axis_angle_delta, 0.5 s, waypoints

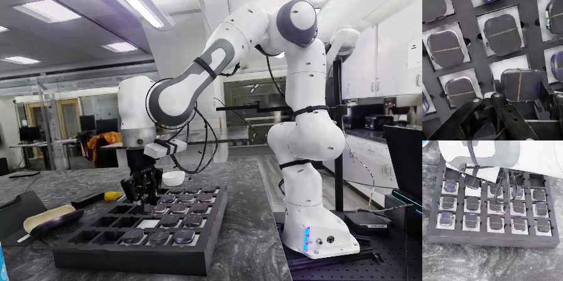R 456 145 102, 0 2 -100, 33 94 2, 44. Camera 197 733 349, 11 -99 -13, -99 -10 -8

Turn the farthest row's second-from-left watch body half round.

position: 0.3 -0.3 -0.2; rotation: -0.03 0.01 -1.00 52.9; gripper: 3.2
